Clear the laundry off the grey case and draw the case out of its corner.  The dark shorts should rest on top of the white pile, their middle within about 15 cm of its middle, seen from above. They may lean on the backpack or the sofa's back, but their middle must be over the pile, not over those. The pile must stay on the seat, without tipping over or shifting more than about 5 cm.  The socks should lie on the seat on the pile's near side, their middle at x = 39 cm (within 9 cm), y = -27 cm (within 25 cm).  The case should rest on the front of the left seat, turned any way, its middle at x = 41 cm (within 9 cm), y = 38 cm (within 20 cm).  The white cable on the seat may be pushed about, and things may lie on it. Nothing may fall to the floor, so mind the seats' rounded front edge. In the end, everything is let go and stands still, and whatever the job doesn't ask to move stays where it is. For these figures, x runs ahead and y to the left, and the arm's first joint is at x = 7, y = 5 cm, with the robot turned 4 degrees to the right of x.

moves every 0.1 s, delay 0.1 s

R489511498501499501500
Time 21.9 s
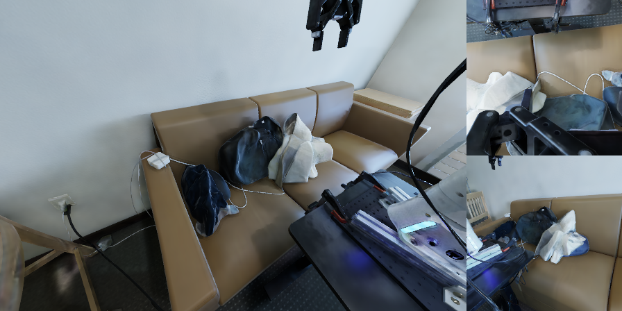C542 R565512365519596478409508459088e633437293

R479521496501499502500
R470530494502499503500
R465535491502499504500
R462536490502499504500
R463534490501500505500
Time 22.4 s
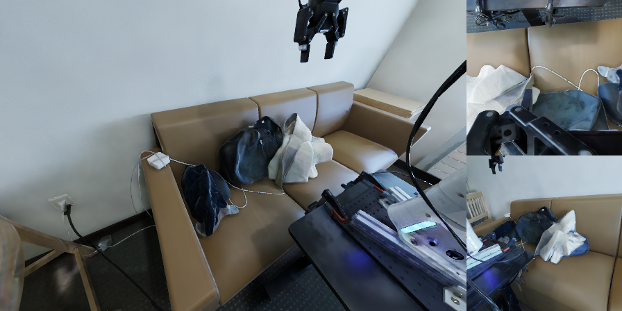C542 R557521364517597481410507456088e631437295

R463534490501500505500
R463534490501500505500
R464533491501500504500
R463534490502500504500
R463534490502501505500
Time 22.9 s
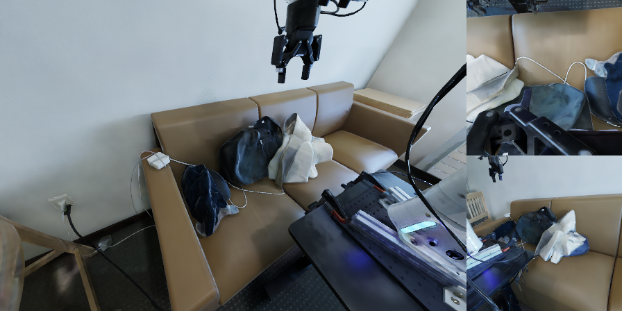C542 R545533362512598483411503454088e627437299

R463534491502501505500
R464534491501500504500
R463534491501500504500
R463534492501500504500
R463534492502500504500
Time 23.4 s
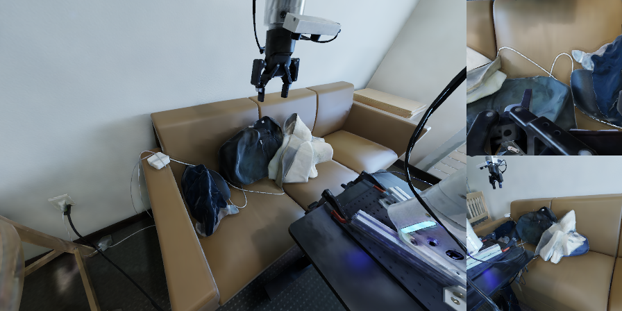C542 R532546358507599486412499452088e621439304

R463535493502500504500
R464534494503499504500
R464534494503499503500
R464534494503499503500
R463533495503499503500
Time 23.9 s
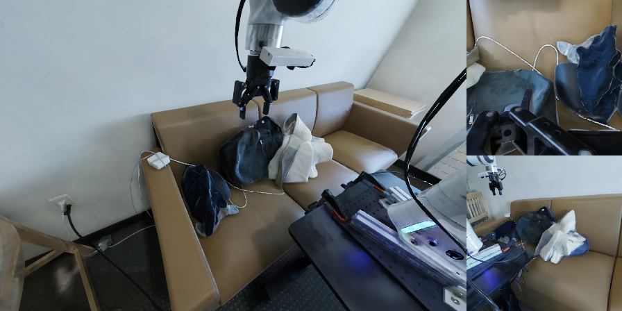C542 R519559355502599488413495450088e614442311

R461533496503500503500
R460533496502500504500
R460533496502500504500
R460534496502499504500
R459535497503499504500
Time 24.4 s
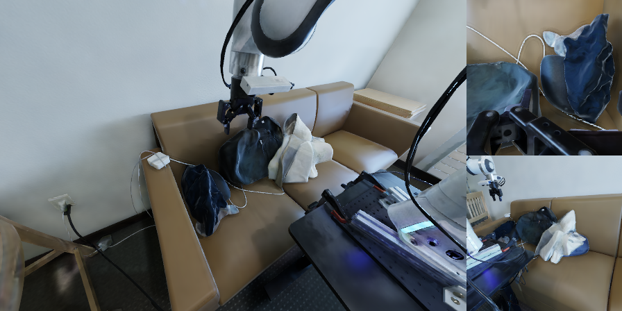C542 R507572352497600491414493449088e605448317

R460535497503499504500
R460537498503499503500
R462538499502500503500
R463539500502500502500
R464541502
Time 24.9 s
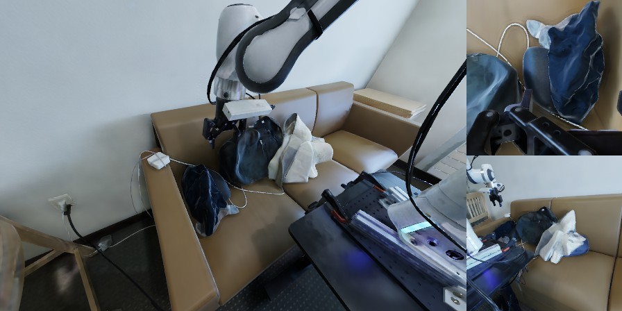C542 R495585349492599493416490446088e595456323

R465542503
R467540504
R474531504
R477526505
R480522506
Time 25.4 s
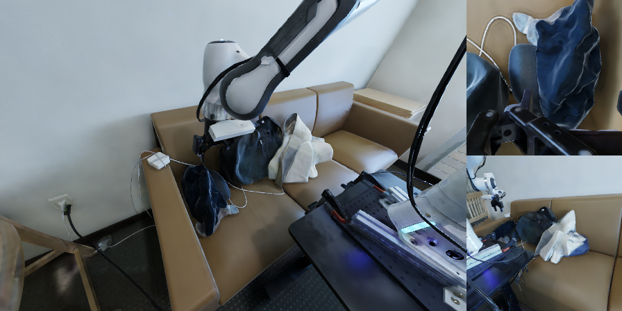C542 R486599348492599493417489446088e586466327

R482519506
R484517505
R486515505
R487513505
R488511505
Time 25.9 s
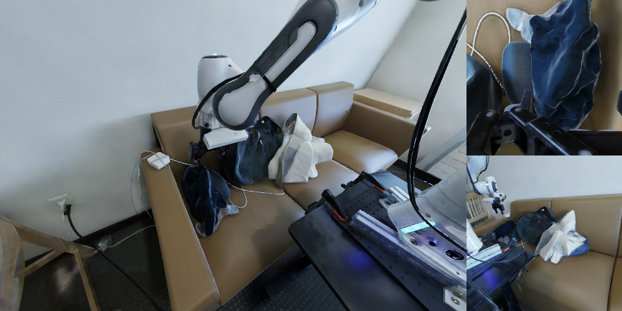C542 R483606348492599493417489446088e581472329

R489510505
R490510505
R490509504
R491507504
R493504504
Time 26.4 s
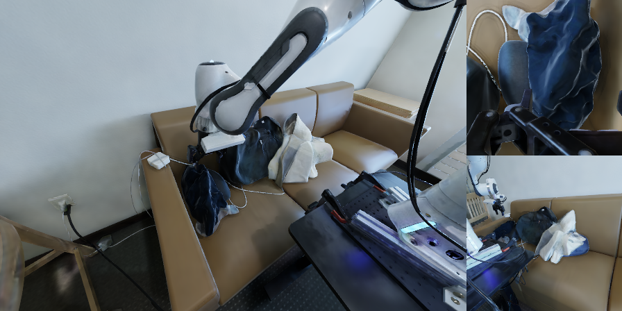C542 R481609348492599493416489446088e579475329

R494502505
R495501505
R495501505
R495501504
R496501503
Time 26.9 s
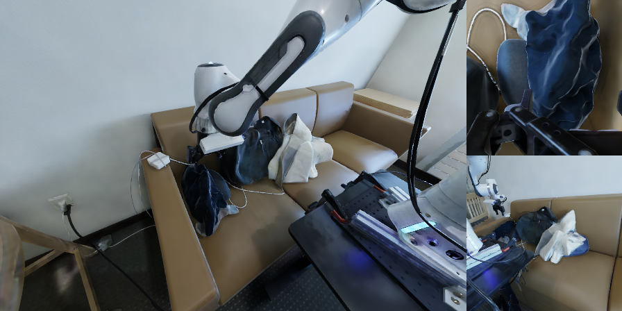C542 R480609349492599493416489446088e579476329

R497501502
hold
hold
hold
hold
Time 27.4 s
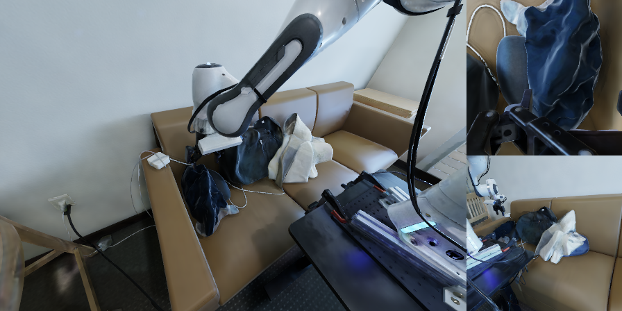C542 R479610350492599495416490447088e578477329

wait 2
R496511507
R491523514500501500500
R487532519
R483540522499502500500
R480543524
R479542523
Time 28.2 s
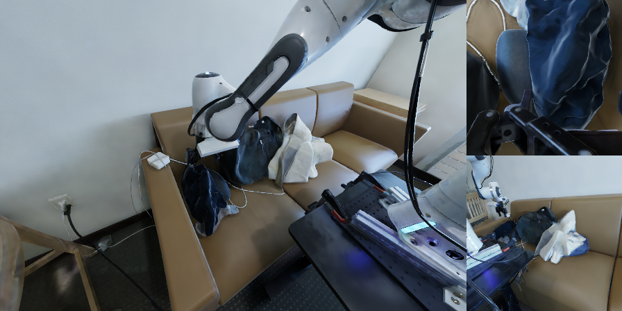C542 R477618355492600495415490449088e575484331

R481542519500500500500
R483540514
R486534510
R489529506
R492524503
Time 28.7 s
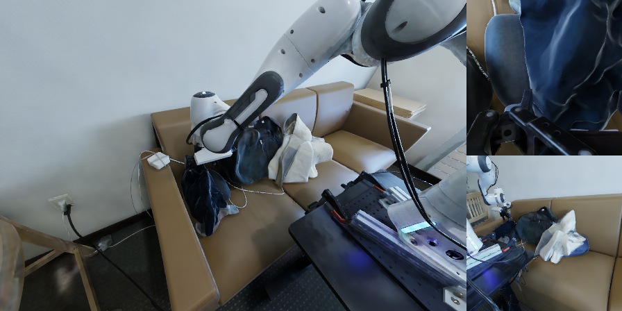C542 R472632360491599495413490451088e570499333

R494520502
R496516502
R497513502
R498511502
R499511501
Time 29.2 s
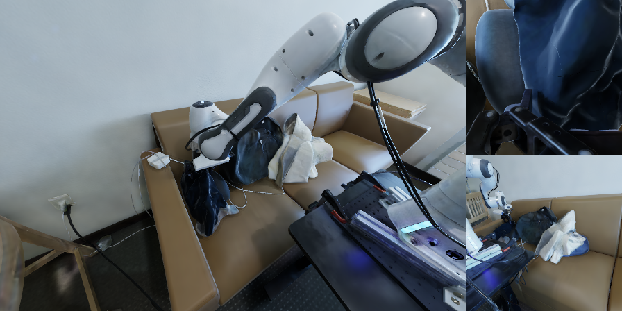C542 R470639361490599495414489451088e568507333

R500513501
R501514501
R502514502
R503512502499498498460
R504511502499498498460
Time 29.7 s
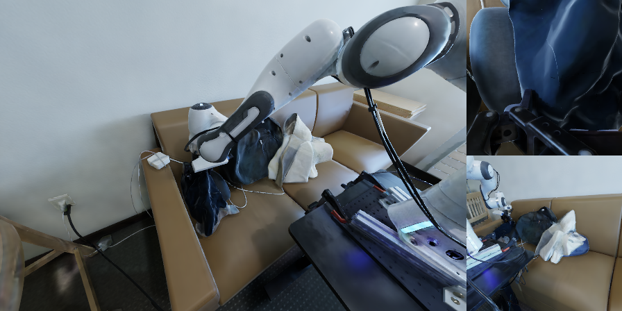C542 R468640360490599496414489451088e568509332

R505510502499498498460
R506514503499499499460
R507518504499499499460
R511522504499499500460e501511504
R513526505499499499460
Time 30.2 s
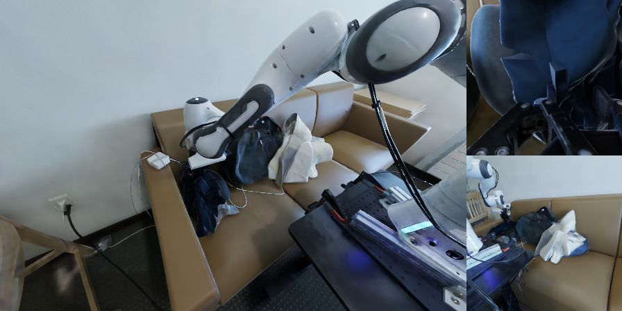C542 R466636359491599496414490450042e568507332

R513526504499499499461
R513527504499499499462
R513527504499499499462
R513527504
R513527504
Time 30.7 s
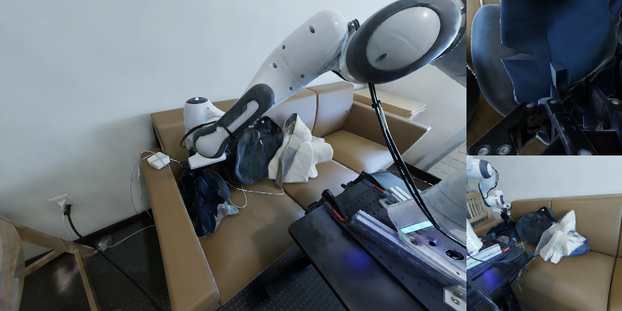C542 R466636359491599496414490450037e568507332

R513527504
R513527504
R513527504
R513527504
R513527504
R513527504
R513527504
R513527504
R513527504
R513527504
R513521504
R513516504
R513510504
R513505504
R513500505
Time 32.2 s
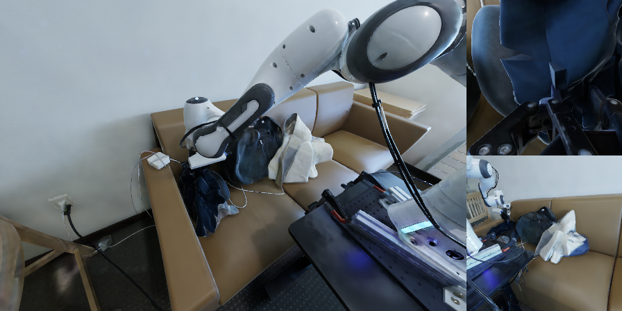C542 R467635359491599496414490450035e568506332

R513495505
R512489505
R512484505
R514463501
R516443498
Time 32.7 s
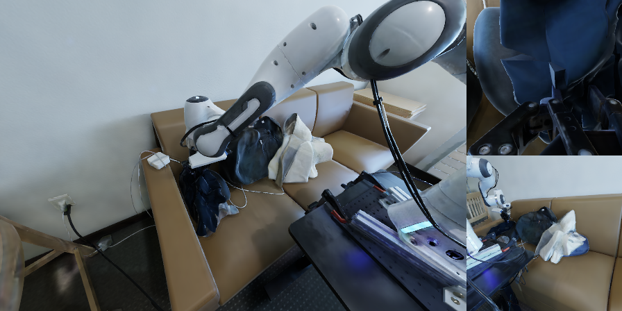C542 R467634360491600496414490450034e568504332

R519425495
R523415493
R525433491497500499490
R529434488496500498490
R532433488496501498490
